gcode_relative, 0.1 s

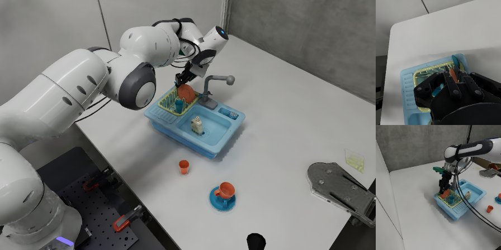R 717 260 141, -24 46 -85, 96 -3 -28, 22. Camera 98 -436 878, 47 48 -74, 72 -69 1

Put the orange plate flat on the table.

G91 G1 X0.0 Y0.0 Z0.0 A0.0 B0.0 C0.0 S21.5
